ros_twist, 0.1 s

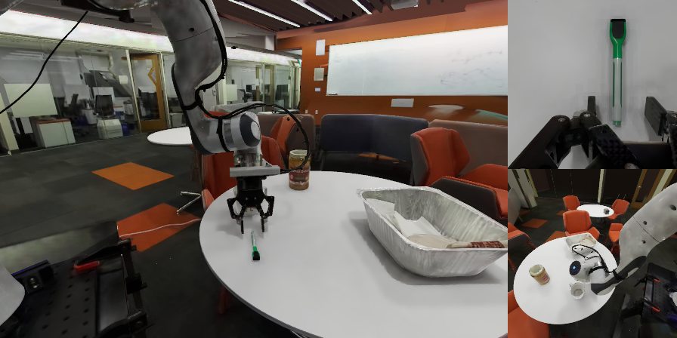R 529 115 26, -21 -41 -89, -90 43 1, 55. Camera 214 -420 422, 49 81 -32, 85 -53 -3

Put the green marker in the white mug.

twist: {linear: {x: 0.000, y: -0.003, z: -0.026}, angular: {x: 0.00, y: 0.00, z: 0.00}}
gripper: {position: 0.054}
